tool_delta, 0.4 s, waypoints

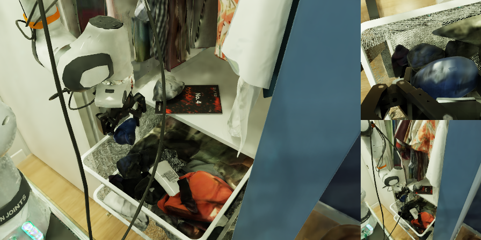R -160 646 608, -1 100 1, 75 0 66, 78. Camera 653, 0 70 71, 100 0 0

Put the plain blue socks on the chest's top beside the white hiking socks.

R435633434495500497460
